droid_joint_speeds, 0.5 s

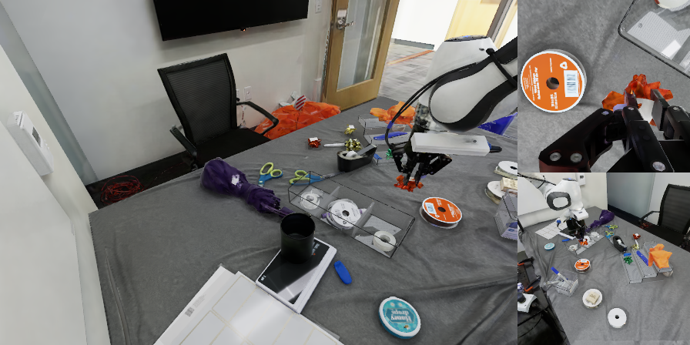R joints 9 15 -15 -131 6 146 35, 528 -56 138, 0 0 -100, 73 68 0, 20. Camera 283 568 600, 68 -42 -61, -55 -83 -5

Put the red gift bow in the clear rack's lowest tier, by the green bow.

[-0.25, 0.18, 0.02, 0.28, 0.05, -0.09, -0.38, 1.00]
